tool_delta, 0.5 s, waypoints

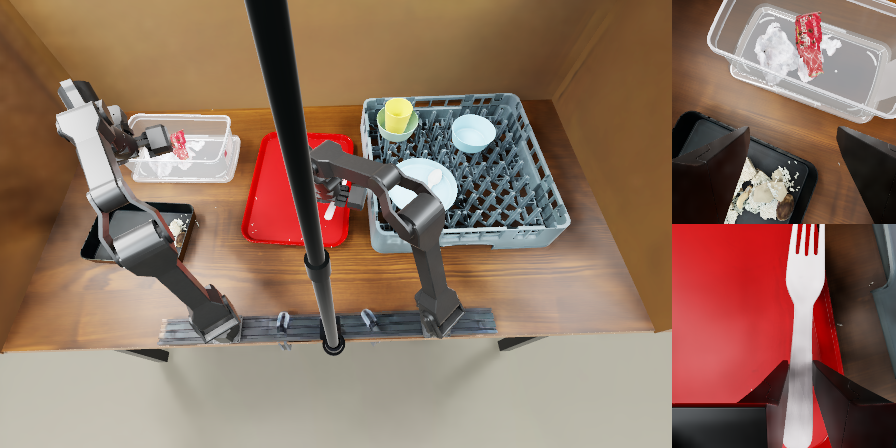R -22 793 513, 11 96 24, 96 -4 -28, 13. L -488 633 545, -17 87 47, 94 1 34, 60. Camera 859, -2 87 48, 100 2 0

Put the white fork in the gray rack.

R532547435501501503487 L500500500500500500501
